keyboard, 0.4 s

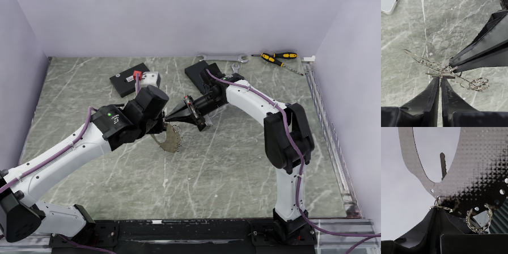R -44 742 470, -86 36 -35, 41 8 -91, 1. L -74 717 448, 18 67 72, 98 -19 -6, 3. Camera 952, 2 86 51, 100 -3 0

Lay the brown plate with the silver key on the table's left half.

R> x1 L> f1 x3
